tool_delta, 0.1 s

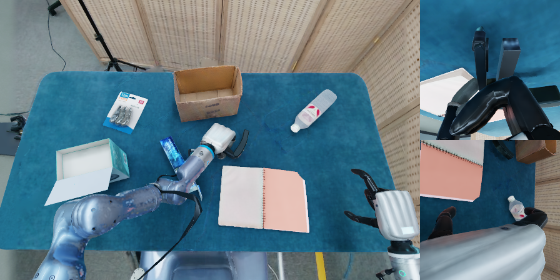R 364 603 104, -38 74 55, 0 -60 80, 105, tips 10 68 137, 5 159 139, -8 82 87, -26 81 81, -40 82 67. L 60 777 278, 43 87 -25, 52 0 86, 25, tips 14 100 106, 33 121 133, 33 87 88, 41 86 64, 54 82 51. Camera 821, 0 93 38, 100 0 0

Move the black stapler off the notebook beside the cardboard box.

L510505507501500501475t500500500
